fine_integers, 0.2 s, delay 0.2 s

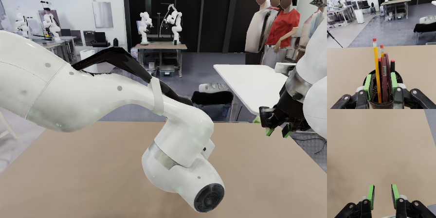R 420 -316 244, 43 -10 -90, -21 -98 1, 31. L 556 -32 123, 94 19 -27, 19 -98 -4, 31. Camera -8 -7 535, 89 1 -47, 1 -100 1
42008,-31587,24436,29874,-3111,6981,3080,55616,-3160,12274,-23852,-1828,-17987,3092

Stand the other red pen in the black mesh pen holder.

42001,-31582,24425,29873,-3107,6980,3099,47871,-4468,14449,-23849,-1862,-17941,3125
